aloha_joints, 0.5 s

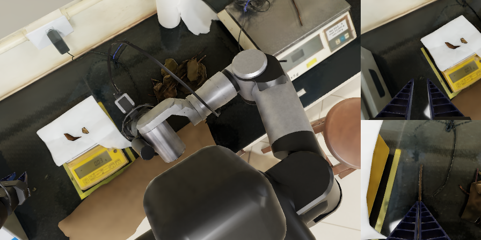R joints -75 -37 79 -114 -35 80 -1, 405 -17 30, 57 11 -82, 18 -98 -1, 5. L joints 109 104 103 -124 102 30 91, 391 321 175, 54 -29 -79, -47 -88 0, 27. Camera 105 2 1014, 21 -14 -97, -54 -84 0
[1.909, 1.821, 1.800, -2.160, 1.783, 0.526, 1.589, 0.26, -1.316, -0.646, 1.376, -1.982, -0.616, 1.401, -0.009, 0.04]

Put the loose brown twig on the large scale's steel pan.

[1.909, 1.821, 1.800, -2.160, 1.783, 0.526, 1.589, 0.26, -1.352, -0.697, 1.320, -2.054, -0.679, 1.471, 0.016, 0.00]
